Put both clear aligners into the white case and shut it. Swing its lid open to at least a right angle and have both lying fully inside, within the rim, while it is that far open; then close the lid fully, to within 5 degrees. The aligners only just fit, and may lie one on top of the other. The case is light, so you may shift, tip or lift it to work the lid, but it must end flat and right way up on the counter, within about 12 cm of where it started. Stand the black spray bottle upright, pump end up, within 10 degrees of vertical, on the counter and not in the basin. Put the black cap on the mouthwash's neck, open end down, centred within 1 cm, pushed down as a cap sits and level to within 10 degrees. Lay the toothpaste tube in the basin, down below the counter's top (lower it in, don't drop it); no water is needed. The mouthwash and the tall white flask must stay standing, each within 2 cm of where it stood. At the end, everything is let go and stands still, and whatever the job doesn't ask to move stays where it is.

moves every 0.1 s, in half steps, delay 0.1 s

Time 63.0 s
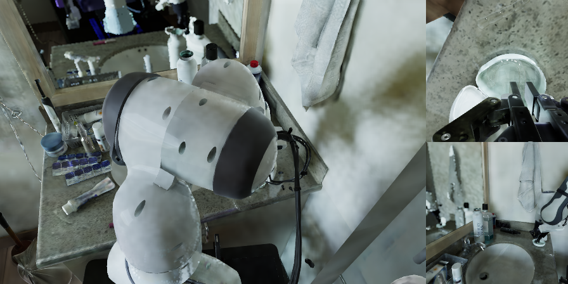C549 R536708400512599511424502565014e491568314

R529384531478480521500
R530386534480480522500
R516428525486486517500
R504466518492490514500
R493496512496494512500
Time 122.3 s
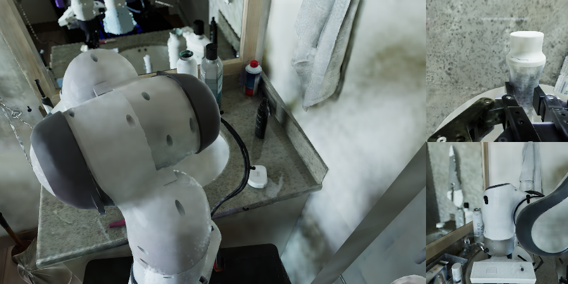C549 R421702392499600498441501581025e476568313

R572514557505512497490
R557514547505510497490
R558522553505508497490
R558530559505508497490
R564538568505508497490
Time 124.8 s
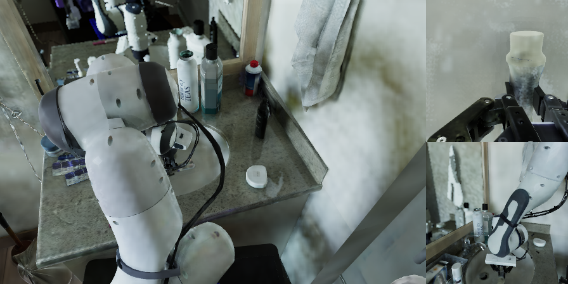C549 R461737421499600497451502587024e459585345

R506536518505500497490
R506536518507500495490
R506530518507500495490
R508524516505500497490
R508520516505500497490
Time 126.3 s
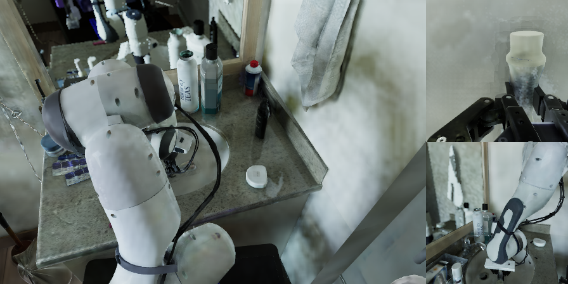C549 R462742424500600500451500587025e457589349

R500496497
R500496497
R500496497
R500496497
R500496497
R500496497
R500496497
R500496497
R500496497
R500496497
R500498497
R500498497
R501498496
R501500496
R501506496
R500512497
R500514497
R498518499
R499522502
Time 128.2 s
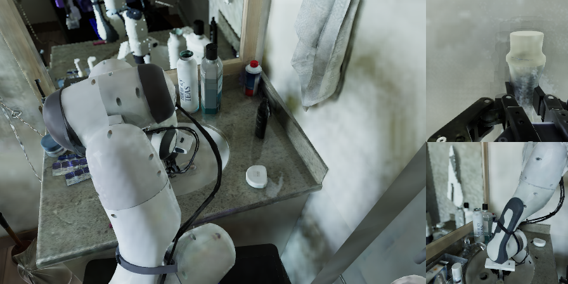C549 R462742423500600499451501587025e457589349

R500524503
R501528506
R502532507
R504532508
R503536510
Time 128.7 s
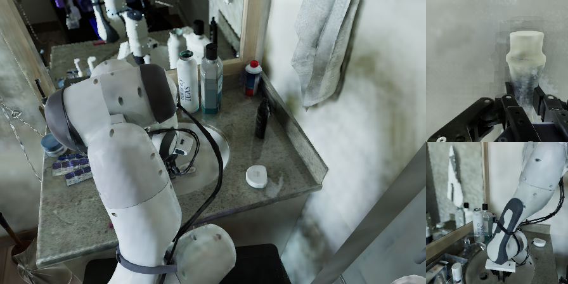C549 R461744422499600498451501587025e458590350

R503538512
R503536512
R502536514
R502536517
R502534517
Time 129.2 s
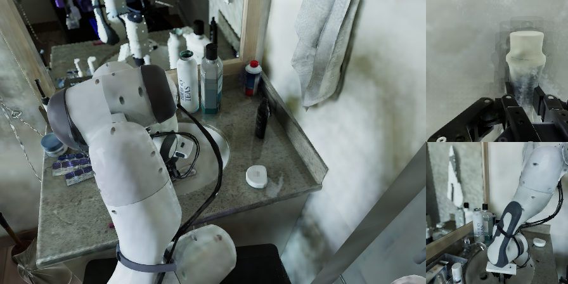C549 R461747421499600498451501587025e457591351

R501536518
R500500500500500500490
hold
hold
hold
R500502500500500500526
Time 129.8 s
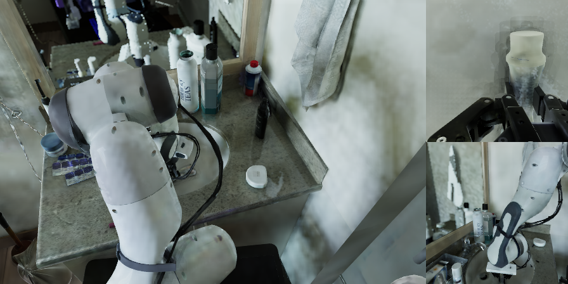C549 R461747421498600498451501587025e458591352

R500502500500500500526
R500502500500500500525
R500502500500500500518
R500502500500500500509
hold
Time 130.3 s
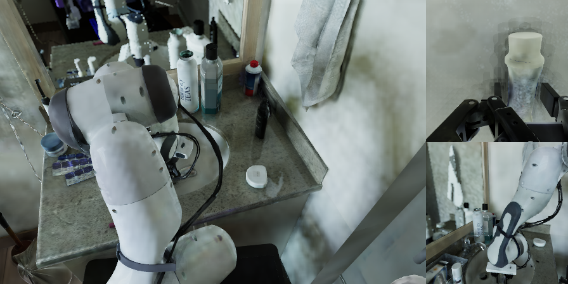C549 R461747421498600498451501587050e458591352

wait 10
R500490500
R500480500
R500452500
R501424498
R503392490498500499506
R505368481498500499506
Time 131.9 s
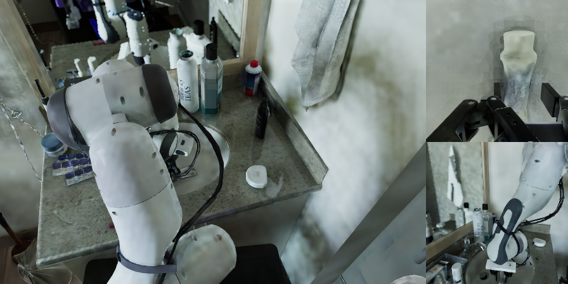C549 R461741423498600499450499587050e460587347

R506352469497502498515
R507344462497502498510
R507342455498504499519
R507344452498504499511
R508348451497504500518
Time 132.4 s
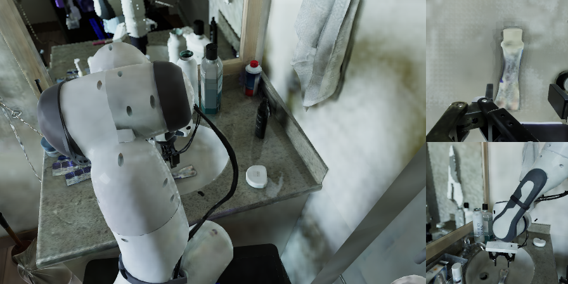C549 R462714420499600499449500586073e469575331

R509350453497504500510
R511378460498504499512
R510406467501504498505
R511446476
R512474481499504494500
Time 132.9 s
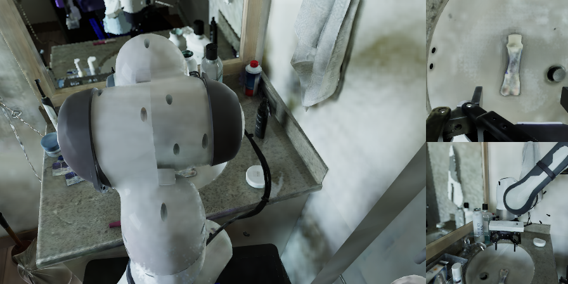C549 R462694416496600499449499586088e482568316

R514492488498504493500
R515498494498504493500
R512498497498504493500
R514498498499504494500
R511498499499504494500
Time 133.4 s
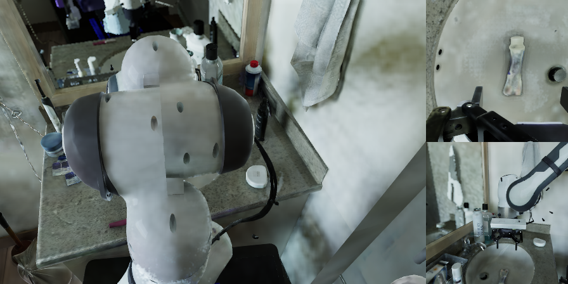C549 R463692414497600498450500586087e485568313

R506496499
R500496500
R497496500
R499496502
R500496503
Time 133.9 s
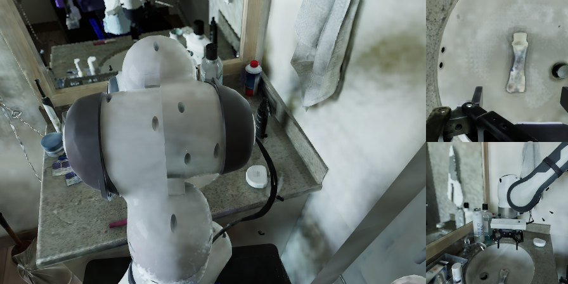C549 R463692414499600498451501587087e485568313

hold
hold
hold
hold
hold
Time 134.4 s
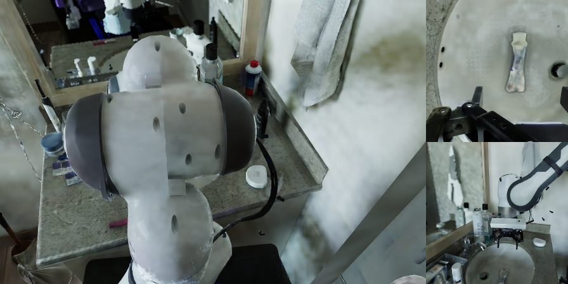C549 R463692414498600498451501587087e485568312

hold
hold
hold
hold
hold
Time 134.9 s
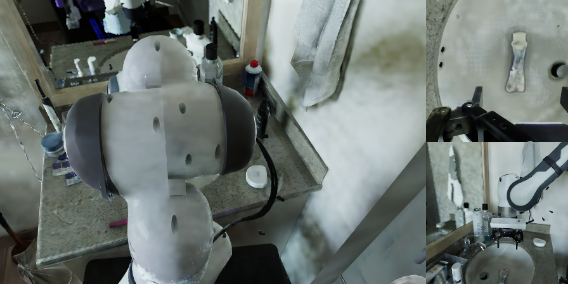C549 R463692414498600498451501587087e485568312

hold
hold
hold
hold
hold
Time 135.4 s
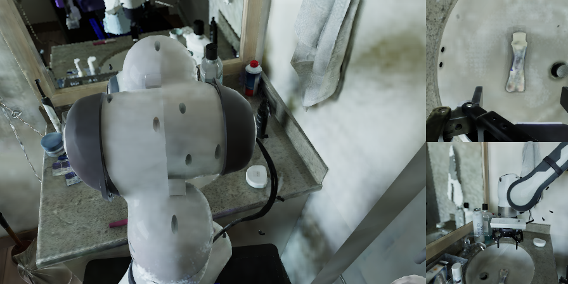C549 R463692414498600498451501587087e485568312

done
